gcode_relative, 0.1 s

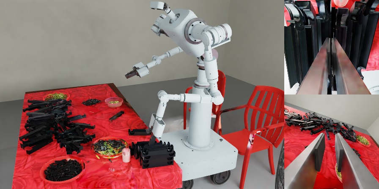R 283 -418 336, 94 0 -35, 10 -95 29, 18. L 377 355 116, 25 -3 -97, -13 -99 -1, 2. Camera 927 1671 964, -33 -88 -34, -94 35 0

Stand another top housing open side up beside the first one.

T1 G91 G1 X0.0 Y0.0 Z0.0 A0.0 B0.0 C0.0 S16.5
T2 G91 G1 X-1.1 Y-0.3 Z5.1 A0.0 B0.0 C0.0 S0.0
